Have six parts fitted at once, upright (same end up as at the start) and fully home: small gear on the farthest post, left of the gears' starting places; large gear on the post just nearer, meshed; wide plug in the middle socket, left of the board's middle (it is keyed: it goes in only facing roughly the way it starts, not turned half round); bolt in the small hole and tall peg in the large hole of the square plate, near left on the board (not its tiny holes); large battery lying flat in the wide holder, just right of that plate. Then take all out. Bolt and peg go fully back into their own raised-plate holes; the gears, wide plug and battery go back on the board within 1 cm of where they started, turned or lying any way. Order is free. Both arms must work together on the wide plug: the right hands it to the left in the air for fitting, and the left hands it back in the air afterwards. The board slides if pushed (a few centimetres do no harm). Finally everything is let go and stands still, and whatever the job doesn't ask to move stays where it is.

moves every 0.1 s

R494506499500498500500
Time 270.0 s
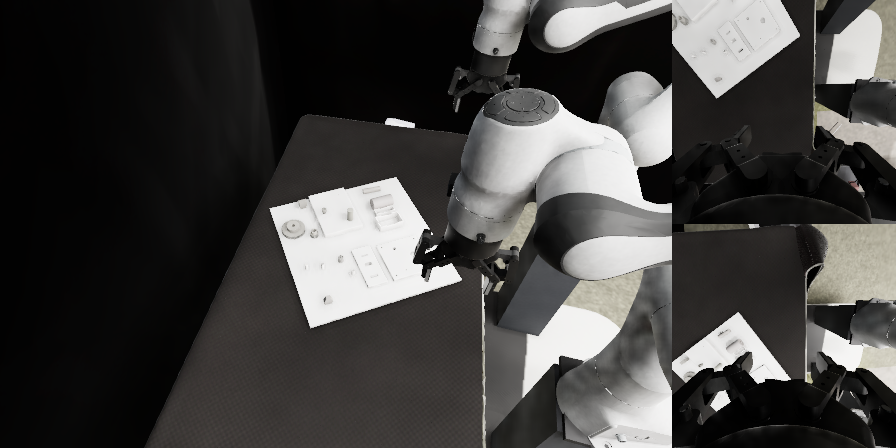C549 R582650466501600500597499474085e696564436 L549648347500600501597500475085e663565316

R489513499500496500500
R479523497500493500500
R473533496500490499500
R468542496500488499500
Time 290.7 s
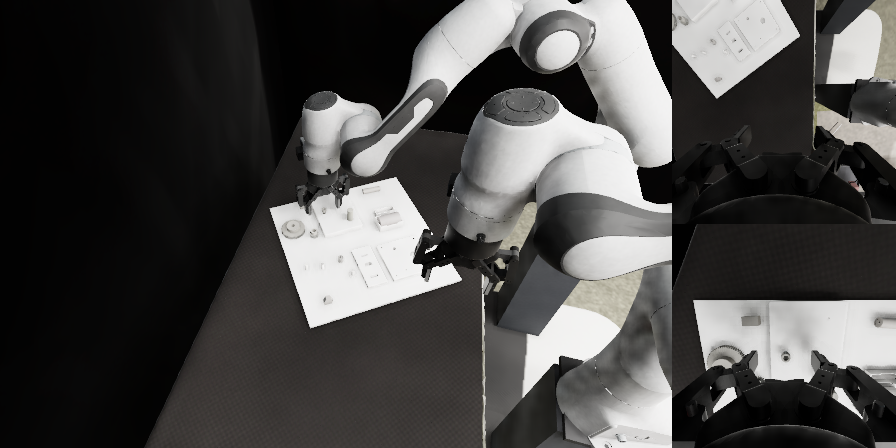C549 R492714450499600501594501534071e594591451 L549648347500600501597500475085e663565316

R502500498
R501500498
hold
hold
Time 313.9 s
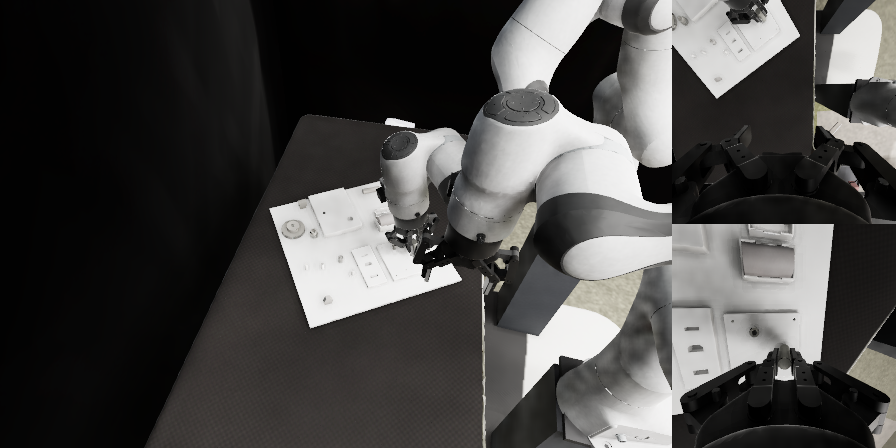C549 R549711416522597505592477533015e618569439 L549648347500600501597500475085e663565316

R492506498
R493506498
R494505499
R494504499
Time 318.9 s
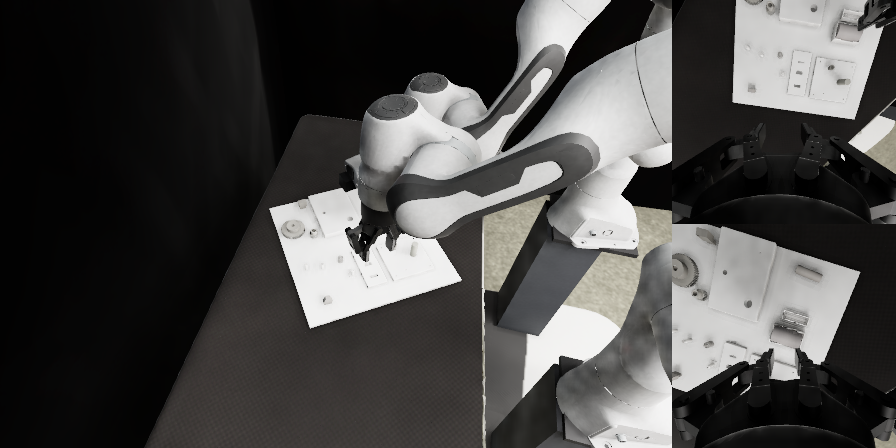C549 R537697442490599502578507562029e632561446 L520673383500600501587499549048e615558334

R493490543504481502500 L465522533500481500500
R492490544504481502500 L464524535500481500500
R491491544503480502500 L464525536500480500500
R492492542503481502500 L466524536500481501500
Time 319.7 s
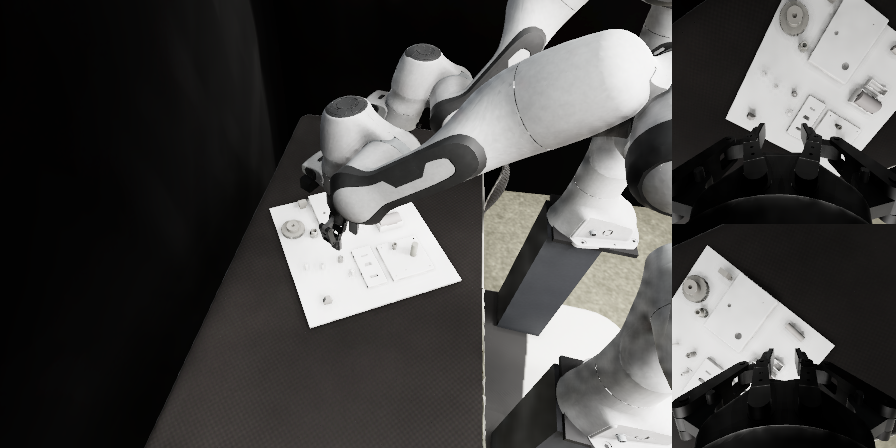C549 R529692467481598505551506586029e632562452 L504685402501600501563499578048e591567342

R488497541502481502500 L463526536499479501500
R488497539502482502500 L465525534499480501500
R488497540501482502500 L465526534499480500500
R487497539501481502500 L464526534499480500500
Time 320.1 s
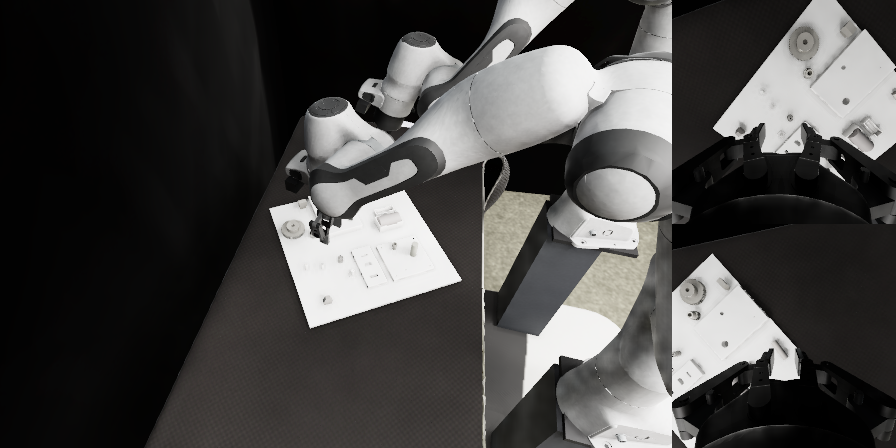C549 R525691480477597505536504593029e629563455 L496691411500600502546498589048e582574348

R487497536501482502500 L466524532498481500500
R487497534501482502500 L466525533498481500500
R486497533501482502500 L466525534498480500500
R487497529501483502500 L467524532498481500500
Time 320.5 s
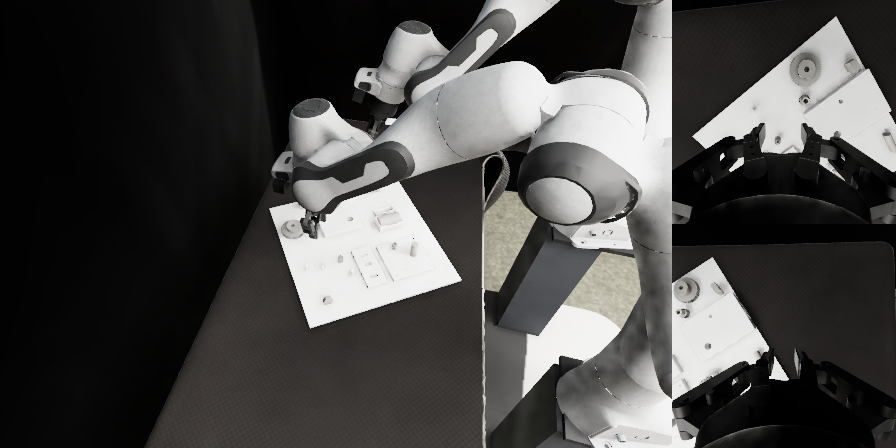C549 R521690491473596504520502598029e627565459 L488698421500600502529498596048e574583355

R488497528501484502500 L466525533497480499500
R489497526500485502500 L467525533497480499500
R490497522500486502500 L468523532498481499500
R492497515499489501500 L475519525499486500500
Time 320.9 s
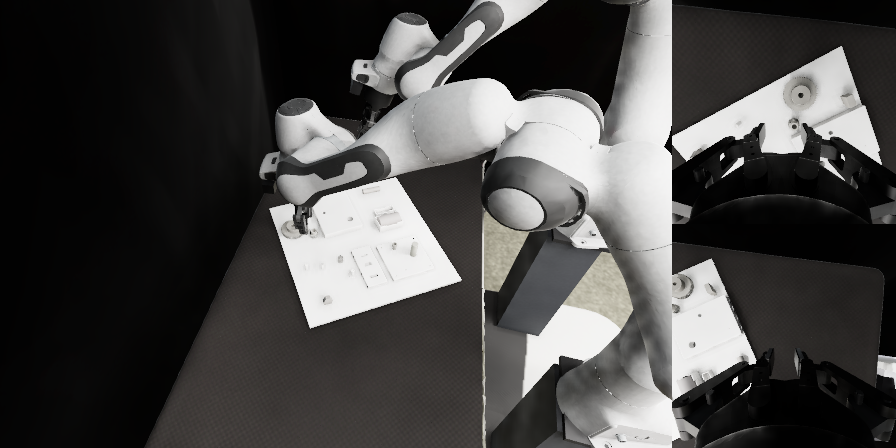C549 R517689500470595503508499600029e625566463 L481704429500600501512499599048e569594361

R494498510498491501500 L479518521499488500500
R496498505498493500500 L483516517499489499500
R497498503498493500500 L485515515499490499500
R498498502498494499500 L487513514499491499500
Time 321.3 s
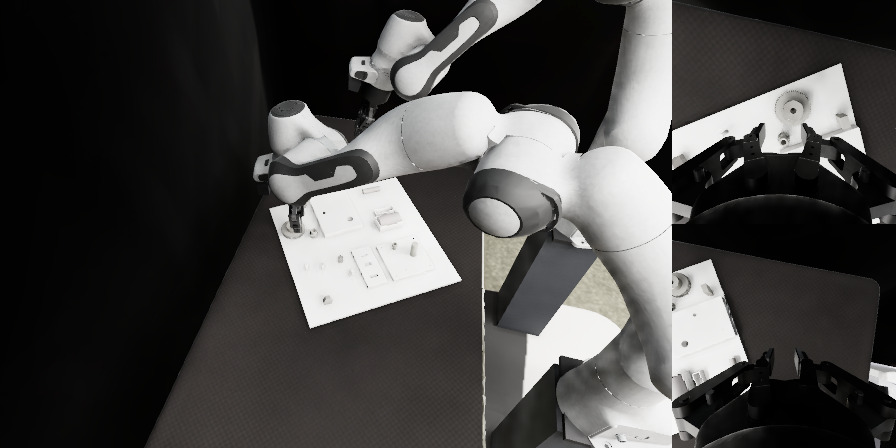C549 R515689504469595503503498600029e624568465 L476708433500600500502500600048e566602365

R499498502498494499500 L489512513499492499500
R500498501497495499500 L491511512499493499500
R501498501497495499500 L492510511500494500500
R501497500497495499500 L492510510500494500500
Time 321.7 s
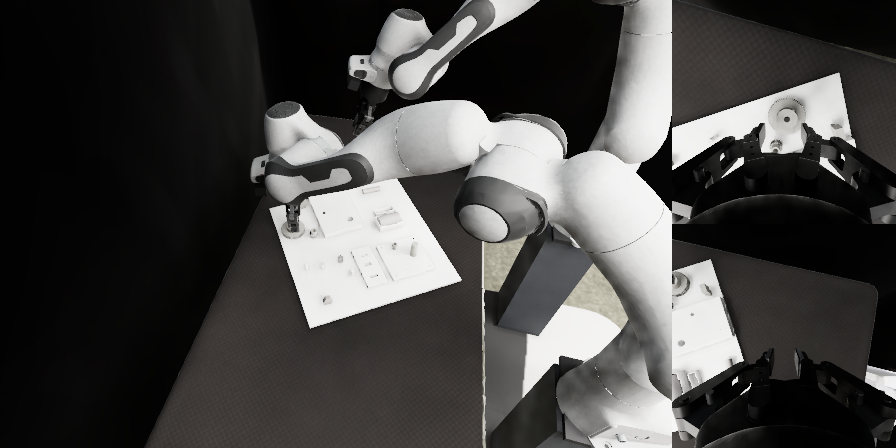C549 R515689505468595502500498600029e623568466 L474710435500600500498500600048e564607367

R502497500497496499500 L493509509499494499500
R502497498497496499500 L494508507499495499500
R502498497497496498500 L496506506499496499500
R503498496497497498500 L498504505
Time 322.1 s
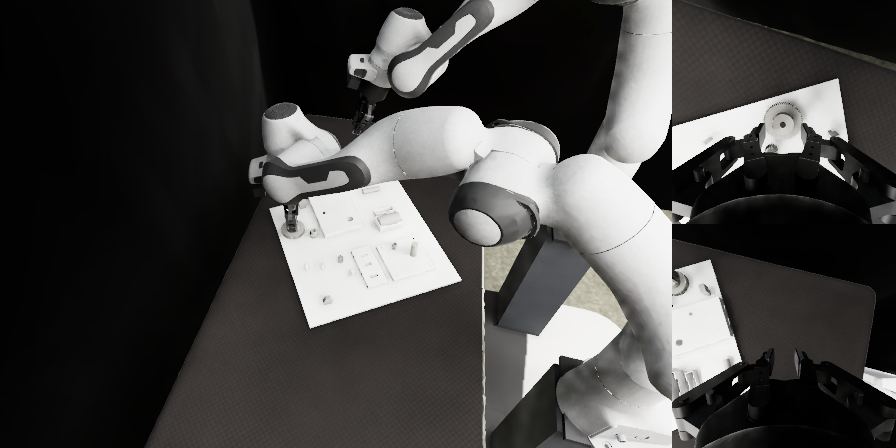C549 R514688506468595502499497600029e623568466 L473712437500600500494500600048e564611368

R503498495497497498500 L499503503
R503498495497497498500 L500502502
R503498495497497498500 L500502502
R503498496497498499500 L500502502
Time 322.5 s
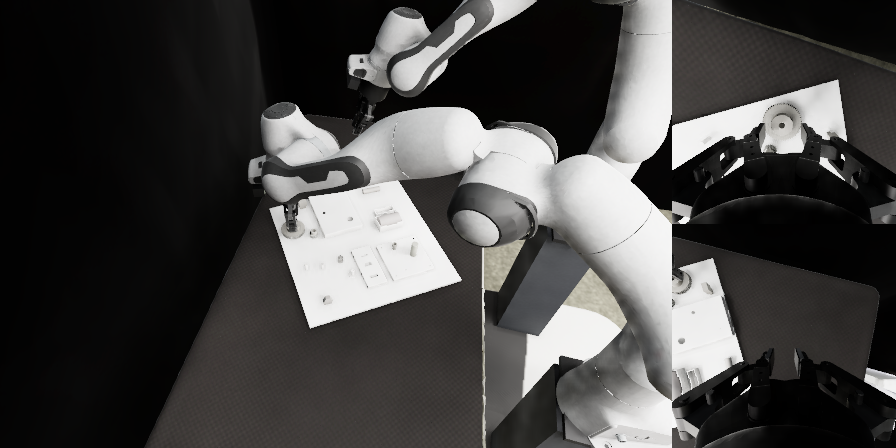C549 R514688506469595501497499600029e623568467 L472712437500600500493500600048e563612369

R503498498 L500502502
R503498499 L500502501
R502498499
R502498499
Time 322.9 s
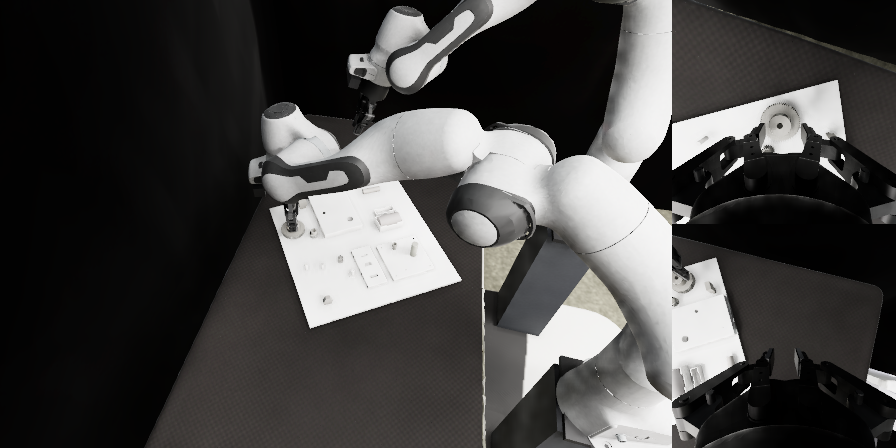C549 R515688506469595499496500600029e624568467 L472713438501600500492501600048e563613370

R501498499
R501498499
R502498500
R502498500
R502499500
hold
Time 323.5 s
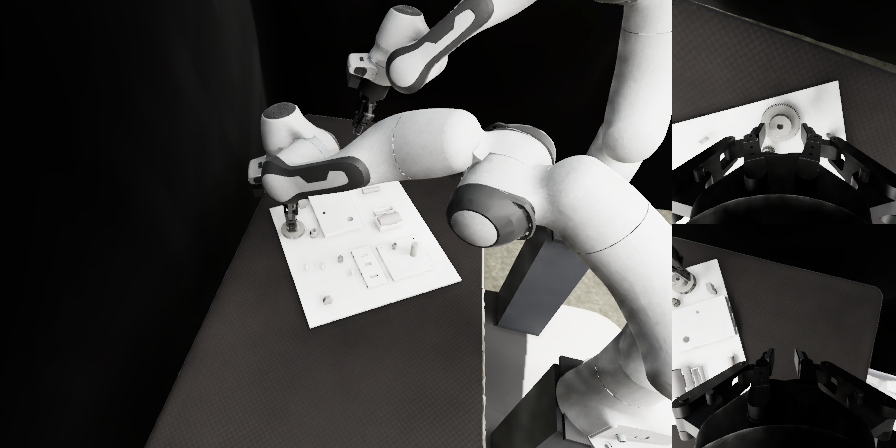C549 R514688505469595499496500600029e624568467 L472713438501600500492501600048e563614370

R502500500
R502501500
R502501500
R502501500
R502501500
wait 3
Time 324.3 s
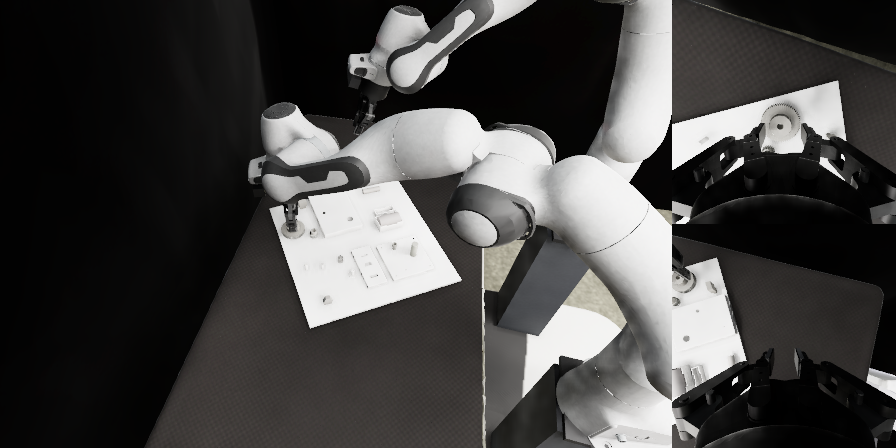C549 R515688505469595499496500600029e624568467 L472713438501600500492501600048e563614370

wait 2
L501502498
L500505498
L500508497
L500510496
L499511497
L499509498
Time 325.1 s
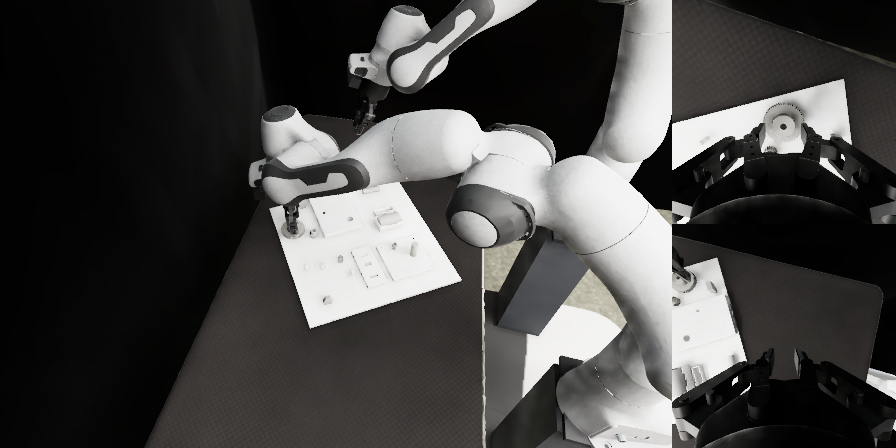C549 R515688505469595499496500600029e624568467 L473714437502600499492501600048e563614369

L498507500
L497505501
L497504502
L496504502
L496504502
L496504502
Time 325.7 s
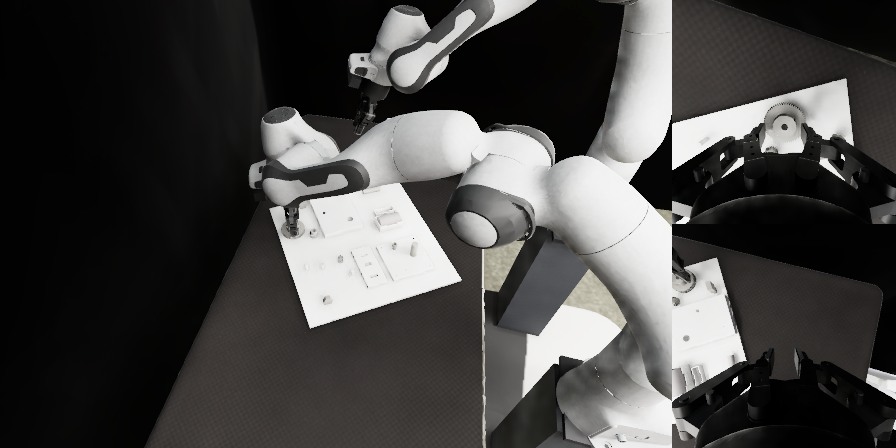C549 R515688505469595499496500600029e624568467 L473715437502600499492501600048e563614369

L497504501
L498503501
hold
hold
